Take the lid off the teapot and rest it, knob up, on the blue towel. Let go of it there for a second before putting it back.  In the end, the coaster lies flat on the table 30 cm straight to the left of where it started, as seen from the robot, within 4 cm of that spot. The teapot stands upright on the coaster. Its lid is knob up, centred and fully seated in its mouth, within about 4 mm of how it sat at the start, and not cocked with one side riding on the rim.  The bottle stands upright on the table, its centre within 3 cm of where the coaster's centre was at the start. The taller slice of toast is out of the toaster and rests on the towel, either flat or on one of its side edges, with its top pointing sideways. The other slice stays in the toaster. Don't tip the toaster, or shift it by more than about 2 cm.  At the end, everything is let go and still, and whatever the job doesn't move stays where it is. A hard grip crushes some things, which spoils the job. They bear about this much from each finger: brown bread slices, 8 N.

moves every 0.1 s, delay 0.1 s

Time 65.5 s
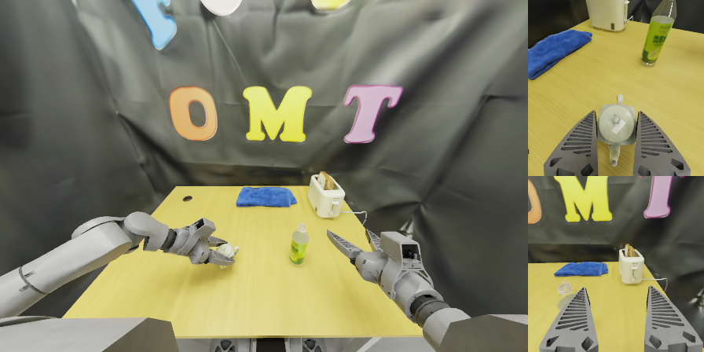C531 R574608335498536593600499503119e557565173 L469648340555577531549500413081e386560241 E500530

hold
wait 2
L489499510500497499500
L478498521500494499500
L481499519500495500500
L482498520500495500500
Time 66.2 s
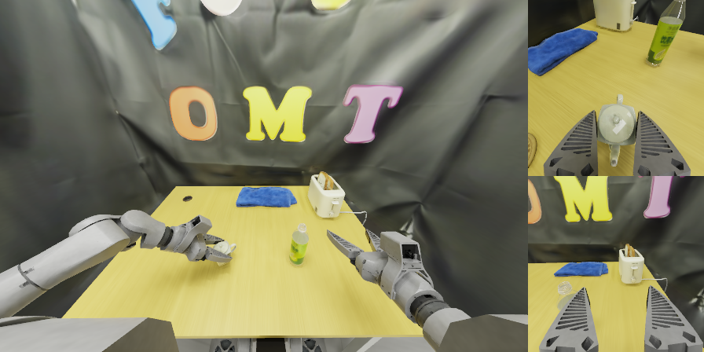C531 R574608335498536593600499503119e557565173 L464647344555577532552499415081e386560241 E500530

L477498524500494500500
L473498528500493500500
L473498527500493500500
L473497528500492500500
L474498527500493500500
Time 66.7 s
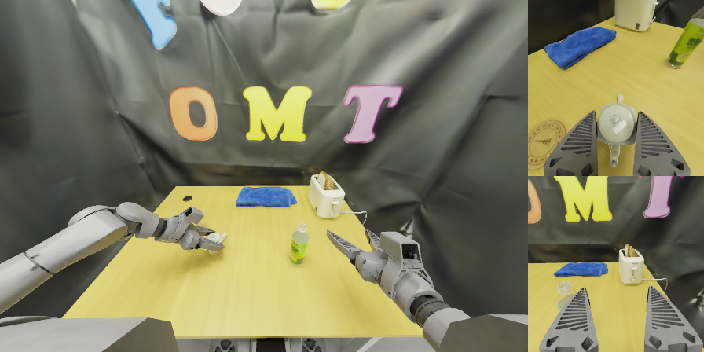C531 R574608335498536593600499503119e557565173 L453647355551577538561498421081e386561245 E500530

L473497528501493500500
L472496529501492500500
L474497528501493500500
L473497529501493500500
L472496530501492500500
